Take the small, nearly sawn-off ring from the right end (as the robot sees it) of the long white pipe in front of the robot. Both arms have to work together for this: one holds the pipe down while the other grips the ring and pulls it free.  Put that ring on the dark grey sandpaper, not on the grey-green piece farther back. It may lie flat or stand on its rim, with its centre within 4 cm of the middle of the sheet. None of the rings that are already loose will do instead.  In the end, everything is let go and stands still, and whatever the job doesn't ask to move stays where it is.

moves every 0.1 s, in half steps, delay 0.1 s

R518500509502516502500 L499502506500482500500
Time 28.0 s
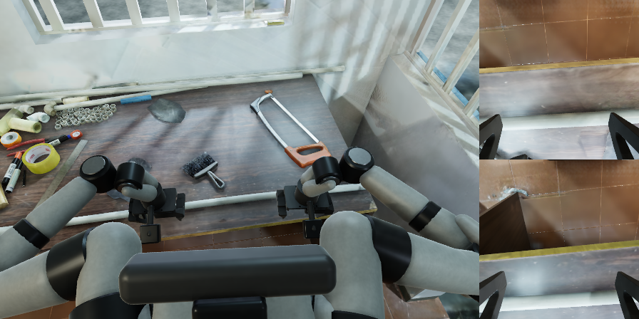C550 R540686353498600501400498497089e603626294 L449684351502600501400503493089e392628286

R537500515504532501500 L498504511498464500500
R567506520506546501492e529382478 L497508517498450500492e493472495
R578514516505552503492e506278509 L496512521496442501492e494468499
R604518525504556499491e482278522 L491510530496440503491
R634504540507560495495e472342511 L493506538500440500495
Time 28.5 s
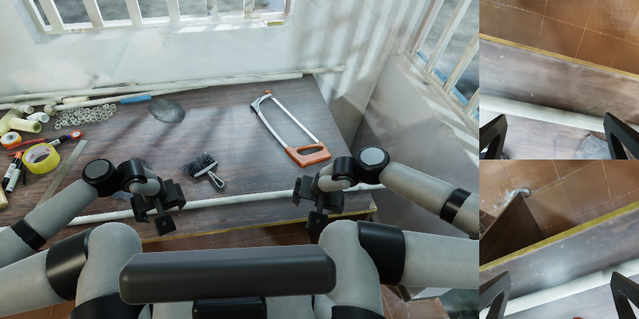C550 R553689358493600506408491537079e605606292 L448685358502600502414503450079e392626286

R642486565512558490493 L500510533498440500493e508510511
R614494554510556500495 L500512531496440501500e510508519
R608504543509556504493 L497508537498440500494
R610502545509556502495 L490508545500438502500
R609496551511556502493 L501524528498440498493e521526527
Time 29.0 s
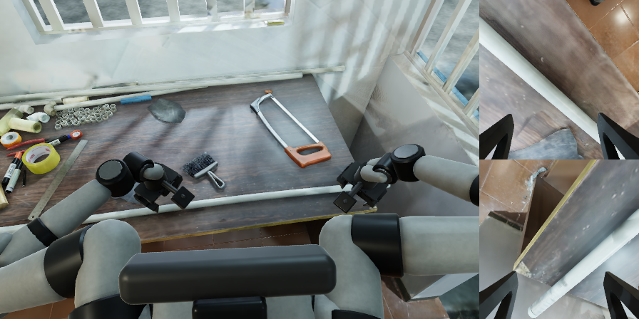C550 R587688373504599517438489578067e603591293 L447686368501600503454503411068e395631290

R607500549511556504495 L504532522498440498495e522518531
R604506546509556504493 L496530523500440502493
R604512544507556505496 L500532520500440500495
R576540535505548505493 L507538503496452499493e521514527
R547566524503538506495 L506536497496462499500e515498526
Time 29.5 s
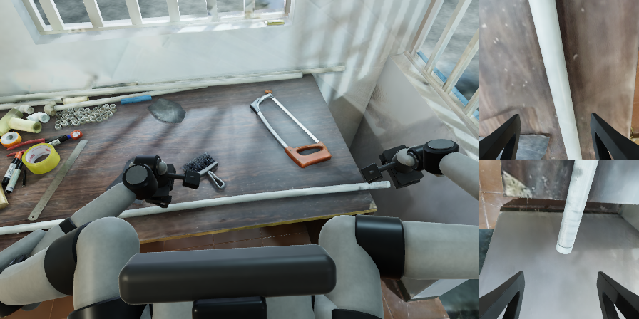C550 R616688387514596524482478596057e604603292 L447695372501600500505500400056e400638296

R514574508499518506493 L499520504500480500494
R502564500497508507495 L499514506502494500500
R494532501 L500512500e499488506
R493508503 L499510496e499486506
R497494505 L497506494
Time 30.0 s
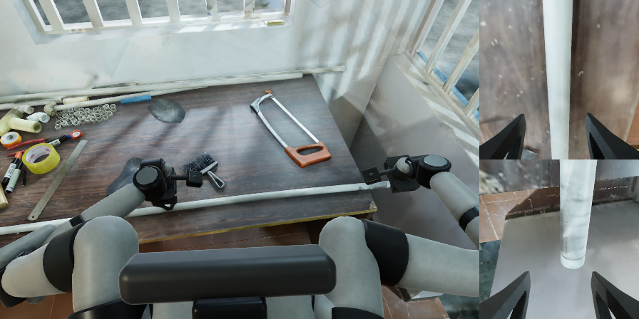C550 R618701388513597522493479597049e605622291 L448698372502600501513500401050e402637299

R498492502 L494504499
R498498498 L494504499
R496498499 L494504499
R496498499 L495504497
L498504498
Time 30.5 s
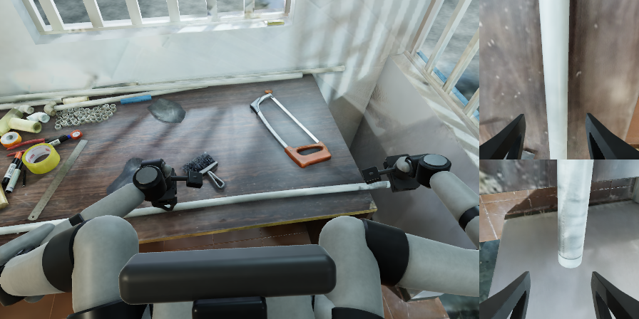C550 R618700388513597522492479597049e605622291 L447698373501600501514501401050e402637299

hold
hold
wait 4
R500514512 L500520500500500500494
R502528524 L500540500500500500494
R502532522500502500492 L503544495498500500493
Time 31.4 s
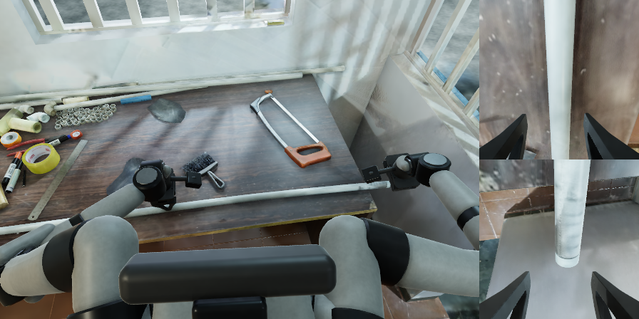C550 R619701390513597522492479597049e604625292 L446701374500600502515502401044e402637299

R496532511500502502492 L506538491e505498507
R499514508 L506518497e501488508
R503504506
R503500504 L499494508
L501496504
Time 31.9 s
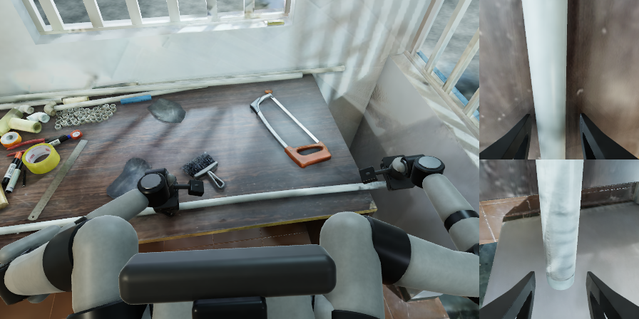C550 R618705392512597522493479597041e602630294 L447707372500600500514500401040e403638300

L500498502
L498498502
L499498504
L501498504
hold
hold
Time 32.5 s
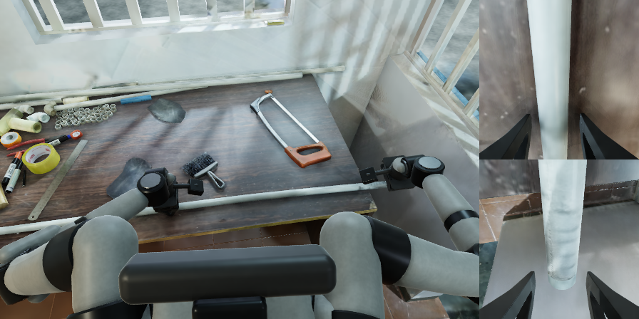C550 R619706391513597521493479598041e602631294 L447707372500600500514500401040e403638300

R500500502500500500460 L500500500500500500474
R500500502500500500460 L500500500500500500474
R498498502500500500474 L500500500500500500488
R498498500500498500481 L500500500500500500493
R498498500500498500481 L500502500500500500493e497486507
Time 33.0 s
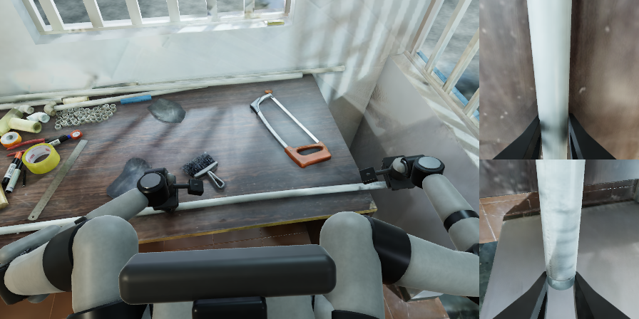C550 R619706391513597521493479598020e602631294 L447707372500600500514500401022e403637300

R500500500500500500481 L500502500500500500493e498484509
L498502500
R502500500
R508500501 L499504496
R513498502 L499506496
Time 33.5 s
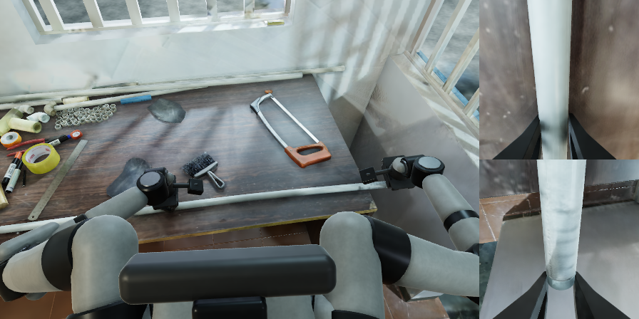C550 R619706392512597522492479598020e601631295 L447707373500600501514501401022e403636300

R521498502 L499506496
R529500501 L498504498
R531500500 L495504497
R527500501 L493504497e496486503
R509498504 L495504497e496488503
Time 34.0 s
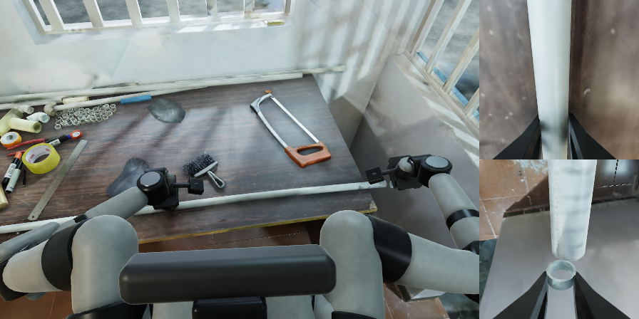C550 R624706392513597521492480598020e601631296 L447707373501600502514501401022e403636301

R504500501 L495502497
L497502496
L497502496
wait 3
R500482500
R500462500
R484432501
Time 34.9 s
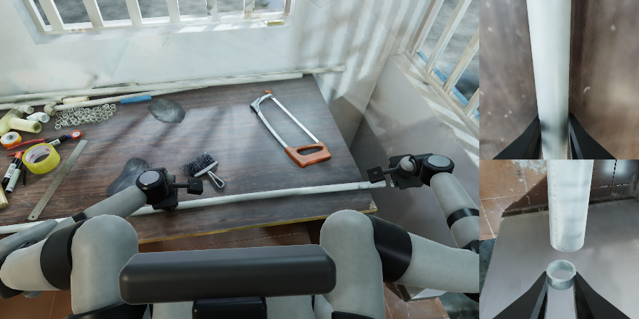C550 R623703393512597523491478597020e601629296 L447707373500600501514501401022e403634301

R471418499496502499490
R422446498491502498490
R384478499489502498490
R354498503490500502490
R359502506492502501490
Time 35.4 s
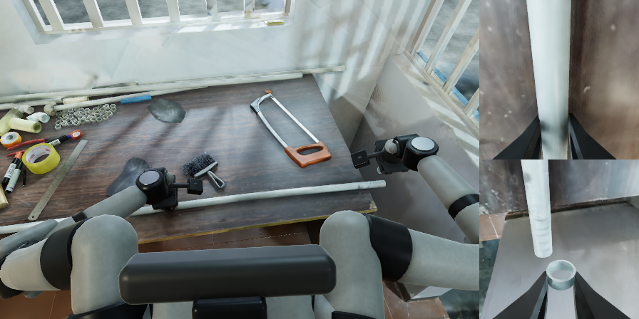C550 R602692393514597517493483598020e602625296 L447707373500600501514501401022e403634301

R358492514494502501490
R357488516494500501490
R353488517496500503490
R352488515496502503490
R352488515494502503490e446508569
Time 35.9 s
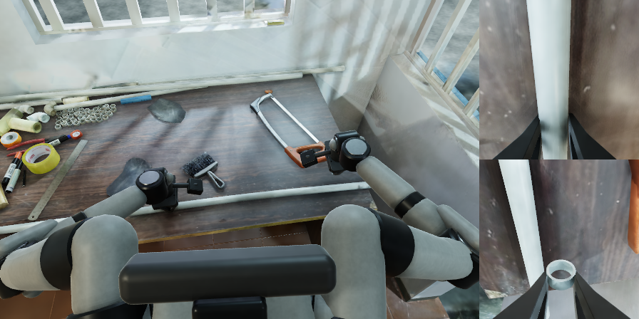C550 R567692396515598511494489599020e593634306 L447707373500600501514501401022e403634301

R353486517494500503490e439494576
R364480521498502500490
R357480520498502500490
R352490513494502501490
R352492511492500501490e402462577
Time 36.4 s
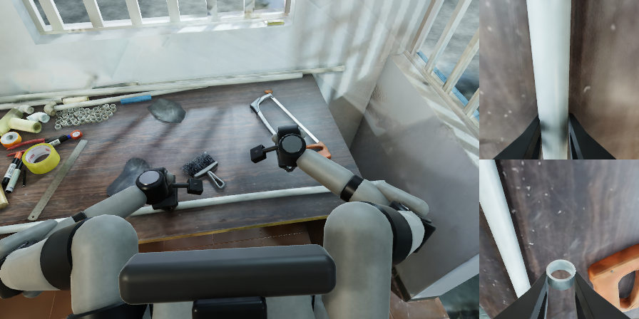C550 R531693398515599506495495600020e575636323 L447707373500600501514501401022e403634301

R369492516494502501490
R377496517496502503490
R414530506
R448558495494500501490
R481560497e469502508
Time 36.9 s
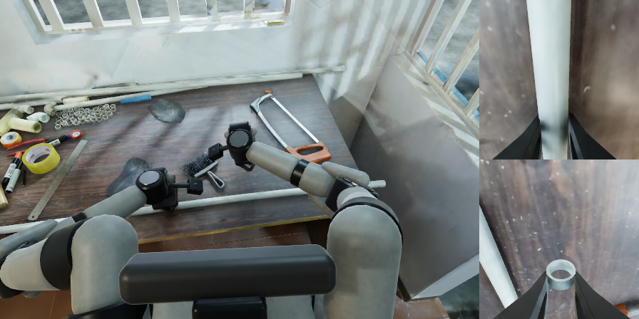C550 R506697402515599503496498600020e555634334 L447707373500600501514501401022e403634301

R495556493e483492505
R498528498
R495508505
R496504501
Re499490504
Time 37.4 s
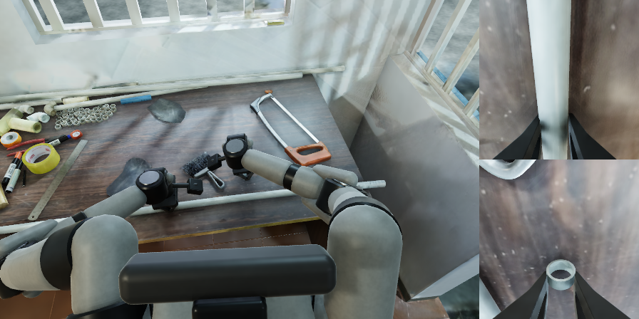C550 R506706401515599502496499600020e551635335 L447707373500600501514501401022e403634301

Re499488504
hold
hold
hold
hold
L500500500500500500504
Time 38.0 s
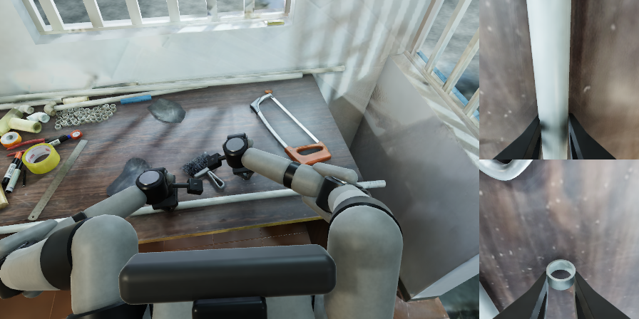C550 R506706401515599501496499600020e551634335 L447707373500600501514501401022e403634301

hold
L500502500500500500490
R500500498500500500515 L500500500500500500517
R500500498500500500515 L500500500500500500517
R500500498500500500513 L500500500500502500512
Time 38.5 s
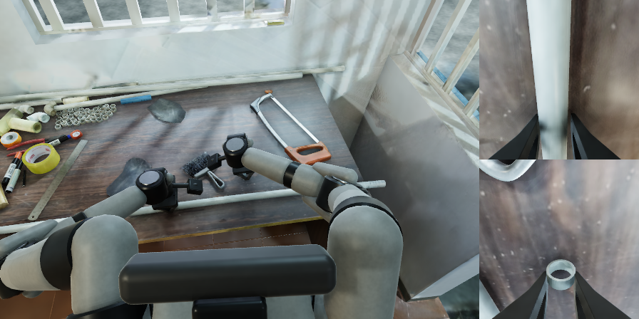C550 R505706401515599501496500600031e551632335 L446707372500600501515501401036e402634301

R498496502e497480507 L502498502
R498478502e502464510 L503478504
R503452507 L503458504
R507422507503500504500 L510428508
R523410502 L515408514502502500500
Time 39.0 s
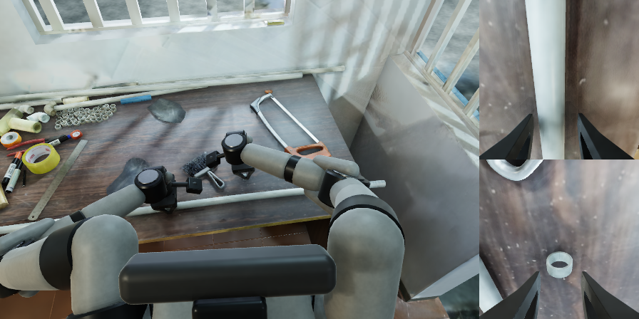C550 R505698401513599502495498600033e555626336 L446701372500600501514501401037e403631304

R575428498498502502506 L557420534502506500500
R616448499499502504506e596438472 L593442552502506500500e551470580
R650476497497502505507e606444458 L626464564502508498506e579482597
R655486500501502504505 L630466574506508497506
R644490496501502506507 L630470577508508499505
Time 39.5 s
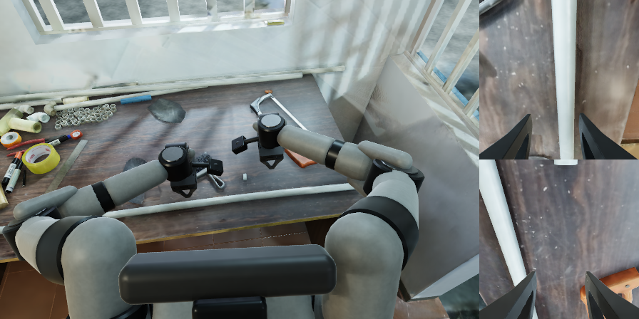C550 R531686401509600501496499600041e573615329 L467690384500600500511500401042e415625318

R643496494499502506505 L634478565502510500500
R644502487497500505506 L637482560500510498500e617478572
R643498490497502505500 L636478564502508498500e623468562
R623496491499502506506 L616496556506508497505
R608498492499502506505 L597518543506508497505
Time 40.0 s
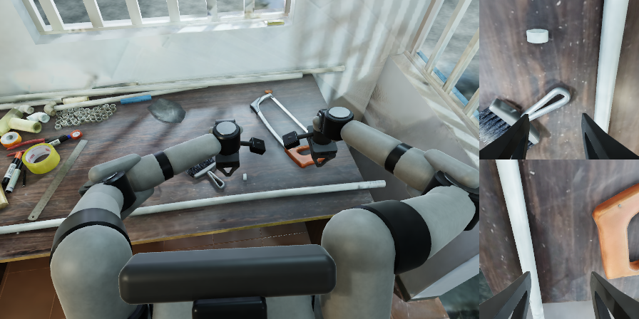C550 R565683400505600501496499600050e589609317 L497688398500600500506500400045e440624333

R580502491497500507500 L555538520
R558504493499502506500 L522544508e531512502
R526504495 L507522505e513502502
R506504497 L505504503
R496504499 L507494503
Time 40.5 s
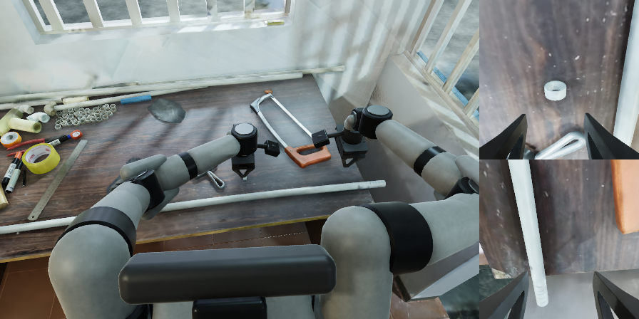C550 R579683399502600500497500600052e593607312 L502697400500600499506499400048e450626335

R494502499 L507494503
R496502499 L507494503
R494502499 L507492505
R496502499 L505494503
L505496503
L501496504
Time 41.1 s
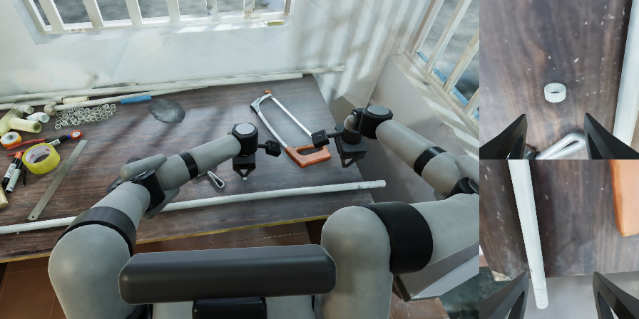C550 R578683399501600501497499600052e593607312 L503696400501600500505500400048e451627335

L500498502
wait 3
L500514500
L502528500
L506544497
L505556493
L503544493498498498495
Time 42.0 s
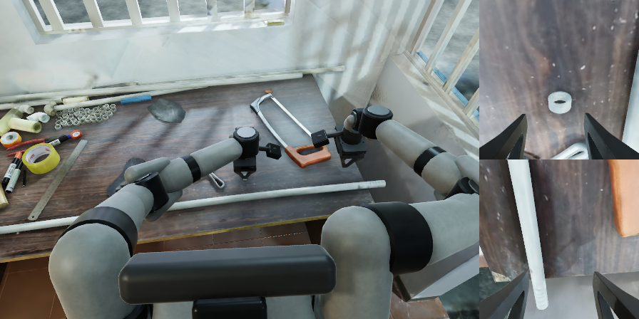C550 R578683399501600501497499600052e593607312 L503703401500600501504501400048e453629335

L503530495498498498495
L504516499498498500460
L504508497498498500460
L504504497498500498473
L501504496498500498481
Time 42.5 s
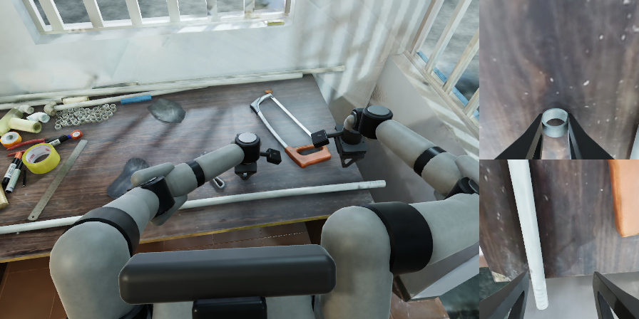C550 R578683399501600501497499600052e593607312 L504706401500600501504501400020e455631334

L499504496498498498481
L499504496498498498481
L499504496
hold
hold
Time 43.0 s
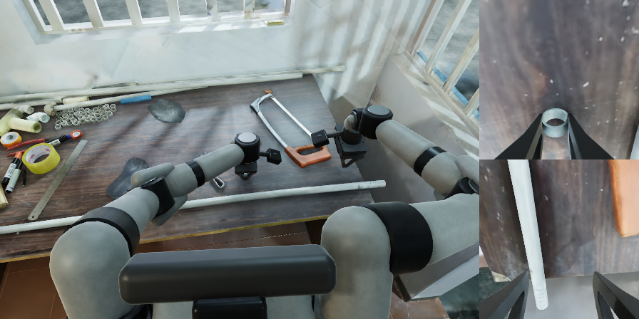C550 R578683399501600501497499600052e593607312 L504706401500600501505501400020e454630334

L500484498
L500464498
L486436501
L471416505
L421436504
L378464502
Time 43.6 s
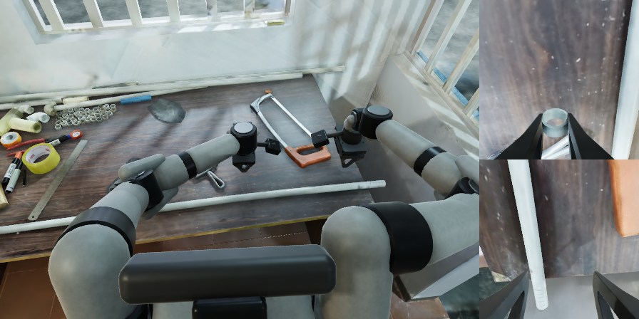C550 R578683399501600501497499600052e593607312 L500691401503600502504502400020e445625334

L349492500
L347502500
L360498502
L363500497e421474460
L363502497e429472458
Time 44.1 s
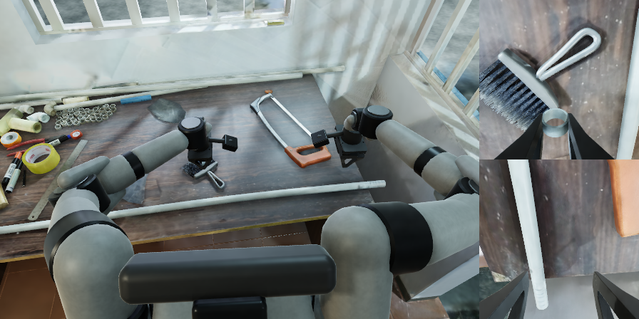C550 R578683399501600501497499600052e593607312 L465691400501600500504500400020e423620326

L358498500
L361492506
L364498499
L363504495
L361504495
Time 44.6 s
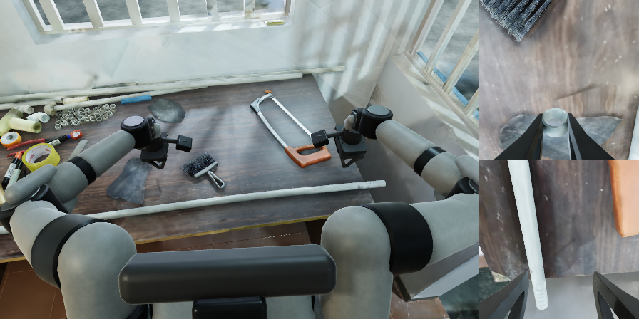C550 R578683399501600501497499600052e593607312 L431691401501600500504500400020e410616317

L378512498
L394524497
L432548496
L463564497
L494560499
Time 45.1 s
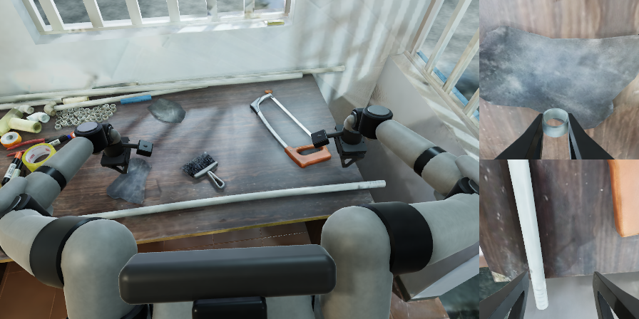C550 R578683399501600501497499600052e593607312 L407699400500600500506500400020e407617314

L509548502
L507524507
L503512506
L499504504e499512496
L499500504
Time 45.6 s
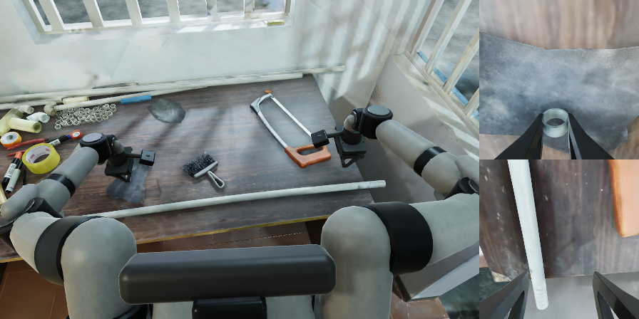C550 R578683399501600501497499600052e593607312 L407706401500600501506501400020e408622315

hold
L504500497
hold
hold
hold
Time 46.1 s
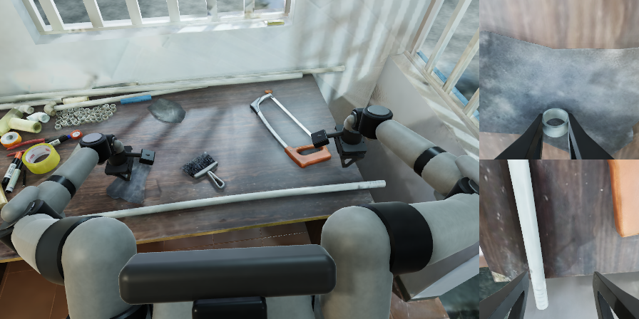C550 R578683399501600501497499600052e593607312 L408706401501600501505501400020e408623315

hold
L500500502500500500514
L500500502500500500511
L498498500500500502509
hold
L500478500
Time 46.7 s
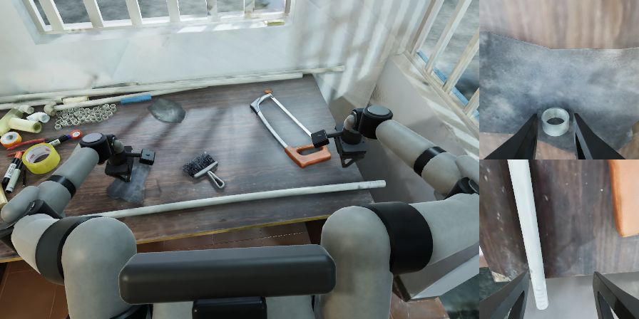C550 R578683399501600501497499600052e593607312 L408706401501600501505501400029e407622314

L500456498
L494420489502500500506
L484394481502498500506
L471400453500498502511
L465414433501498504508
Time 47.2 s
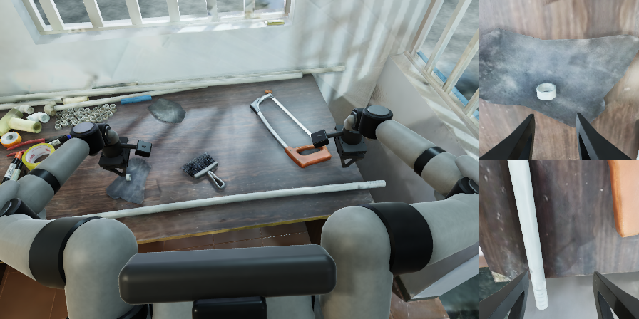C550 R578683399501600501497499600052e593607312 L408687396501600502504502400038e402613308

L470442434500498502511
L472458450500498502508
L483478477
L495490495
hold
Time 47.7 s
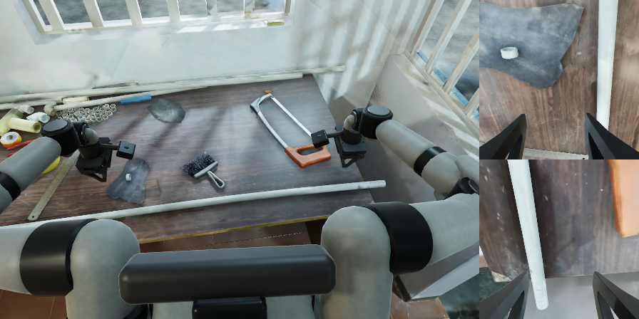C550 R578683399501600501497499600052e593607312 L403679385500600500504500400049e396602298

hold
L502500502
L504500501
hold
hold
hold
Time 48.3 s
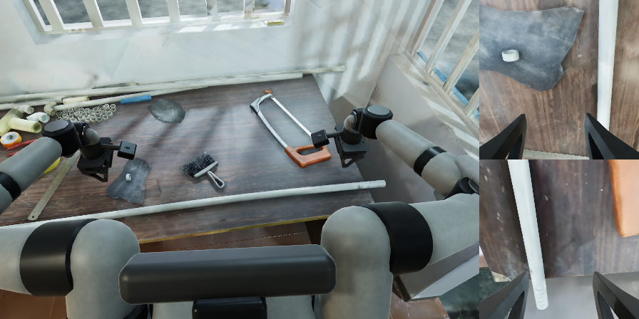C550 R578683399501600501497499600052e593607312 L404679385500600500504500400049e396602298

hold
hold
hold
hold
hold
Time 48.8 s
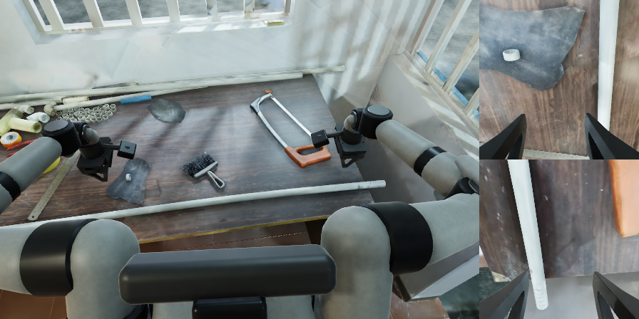C550 R578683399501600501497499600052e593607312 L404679385500600500504500400049e396602298

hold
hold
hold
hold
hold
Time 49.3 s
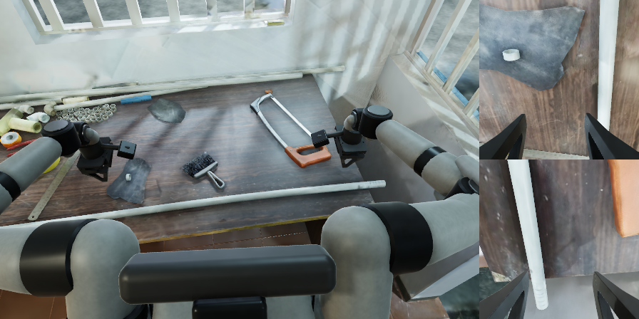C550 R578683399501600501497499600052e593607312 L404679385500600500504500400049e396602298

done
